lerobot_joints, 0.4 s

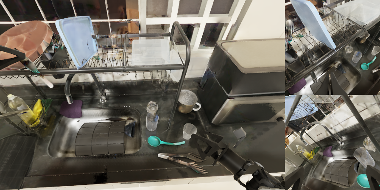R joints -23 -82 73 136 -91 32 -2, 385 -149 309, 77 64 -6, 46 -61 -64, 89. L joints 36 120 -36 -127 100 15 20, 471 368 582, 71 -51 -48, -60 -80 -3, 2. Torso joints -119. Base. Head 0 49. Camera 158 59 786, 66 -1 -75, -1 -100 0
{"right_j1.pos": -22.6, "right_j2.pos": -82.2, "right_j3.pos": 72.5, "right_j4.pos": 136.3, "right_j5.pos": -90.8, "right_j6.pos": 31.6, "right_j7.pos": -2.0, "right_grip.pos": 99, "left_j1.pos": 36.0, "left_j2.pos": 120.4, "left_j3.pos": -36.5, "left_j4.pos": -127.3, "left_j5.pos": 100.2, "left_j6.pos": 15.1, "left_j7.pos": 19.7, "left_grip.pos": 3, "t1.pos": -119.1, "forward.pos": 0.0, "left.pos": 0.0, "turn_left.pos": 0.0, "pan.pos": 0.0, "tilt.pos": 48.9}

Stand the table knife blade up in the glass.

{"right_j1.pos": -22.6, "right_j2.pos": -82.2, "right_j3.pos": 72.5, "right_j4.pos": 136.3, "right_j5.pos": -90.8, "right_j6.pos": 31.6, "right_j7.pos": -2.0, "right_grip.pos": 100, "left_j1.pos": 34.8, "left_j2.pos": 118.9, "left_j3.pos": -37.8, "left_j4.pos": -132.5, "left_j5.pos": 98.1, "left_j6.pos": 11.7, "left_j7.pos": 10.0, "left_grip.pos": 0, "t1.pos": -119.1, "forward.pos": 0.0, "left.pos": 0.0, "turn_left.pos": 0.0, "pan.pos": 0.0, "tilt.pos": 48.8}
